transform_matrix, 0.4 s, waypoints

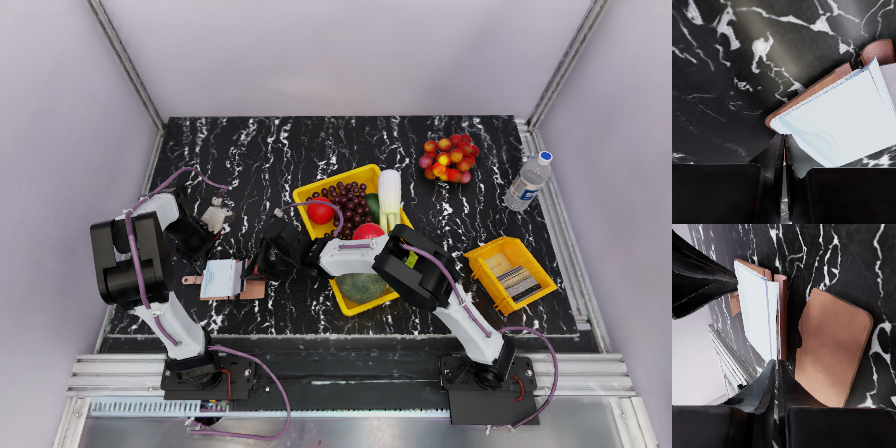R 229 244 36, 20 79 -58, 3 -60 -80, 1. L 257 363 15, 1 -19 -98, -55 -82 15, 0. Camera -172 14 963, 50 1 -86, 0 -100 -1
right matrix: 0.979 0.027 0.203 0.229 -0.147 -0.598 0.788 0.244 0.142 -0.801 -0.582 0.036; gripper: 0.001
left matrix: 0.834 -0.551 0.012 0.257 -0.540 -0.821 -0.185 0.363 0.112 0.148 -0.983 0.015; gripper: 0.000

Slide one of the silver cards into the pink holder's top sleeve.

right matrix: 0.975 0.032 0.219 0.232 -0.160 -0.586 0.795 0.247 0.154 -0.810 -0.566 0.041; gripper: 0.000
left matrix: 0.835 -0.551 0.012 0.257 -0.539 -0.821 -0.185 0.363 0.112 0.148 -0.983 0.015
